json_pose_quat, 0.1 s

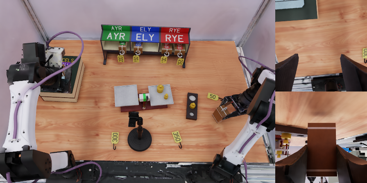R 254 -363 67, -19 45 -87, -92 -40 -1, 46. L 268 329 247, 51 -5 -86, -12 -99 -1, 74. Camera -164 16 965, 50 1 -86, 2 -100 0
{"right": {"position": [0.254, -0.363, 0.067], "rotation": [0.142, -0.809, 0.530, 0.210], "gripper": 0.046}, "left": {"position": [0.268, 0.329, 0.247], "rotation": [0.013, 0.963, -0.057, 0.264], "gripper": 0.074}}

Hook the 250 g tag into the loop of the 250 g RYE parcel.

{"right": {"position": [0.251, -0.362, 0.068], "rotation": [0.137, -0.810, 0.527, 0.217], "gripper": 0.033}}
